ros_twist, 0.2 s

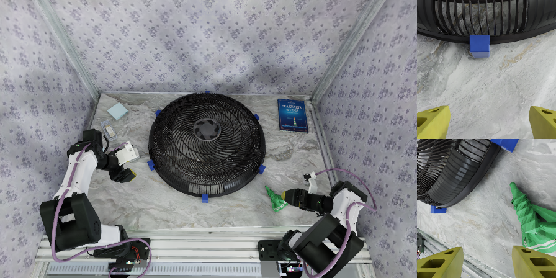R 174 -305 112, 37 66 -65, 7 -72 -69, 40. L 278 302 109, 23 -43 -87, -87 -49 1, 63. Camera -92 4 968, 51 -1 -86, 2 -100 2

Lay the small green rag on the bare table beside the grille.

finished: true
